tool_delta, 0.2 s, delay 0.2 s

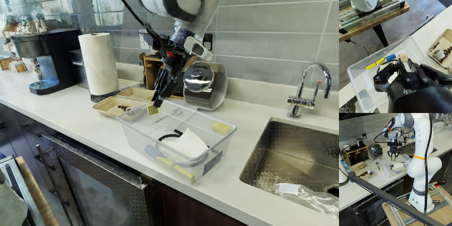R -53 253 582, -47 87 -14, -27 0 96, 29. Camera 419, -3 45 89, 100 6 0

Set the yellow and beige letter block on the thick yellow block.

R456499446479502537471
